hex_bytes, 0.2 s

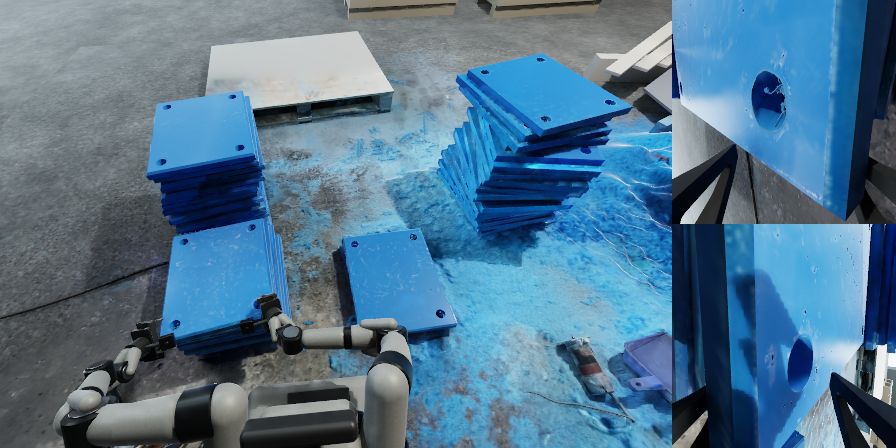R -276 1046 456, -51 60 61, -16 -77 62, 77. L -616 1050 369, 13 69 71, 20 69 -70, 82. Camera 1318, -2 78 62, 100 2 0

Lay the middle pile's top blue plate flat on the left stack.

78476B8288497B77ED21F7D276B7E585B7D27F31A4
